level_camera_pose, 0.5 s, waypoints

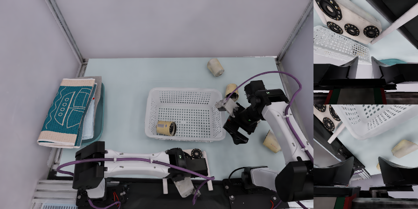R 281 810 363, -31 95 7, 53 12 84, 82. L 7 847 287, 1 92 40, -87 20 -44, 45. Camera 959, -5 84 53, 100 6 0
R570703341469595507553512584082 L502712322501592540413520456045

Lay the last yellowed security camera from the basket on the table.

R523696354465594499543516589082 L473698329495564577431553451045
